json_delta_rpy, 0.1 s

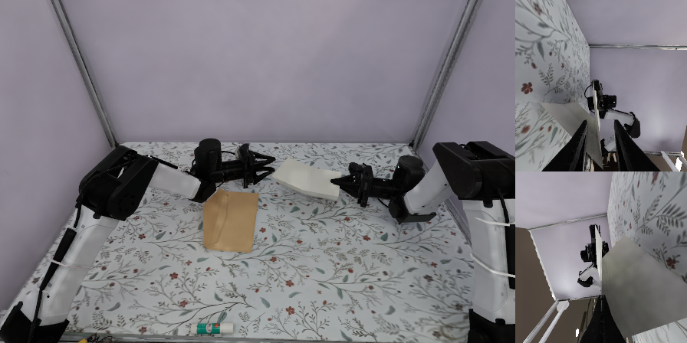R 432 -206 92, 21 98 0, -16 3 -99, 0. L 486 -24 111, 27 -96 -3, 2 -3 100, 32. Camera -175 -7 646, 76 2 -65, 2 -100 -2

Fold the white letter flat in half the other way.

{"right": {"position": {"x": -2.9, "y": 0.9, "z": -3.2}, "rotation": {"roll": 0.1, "pitch": 0.7, "yaw": 0.0}, "grip": 0.00}, "left": {"position": {"x": -8.7, "y": 7.1, "z": -4.9}, "rotation": {"roll": 0.5, "pitch": 0.8, "yaw": 0.1}, "grip": 0.51}}
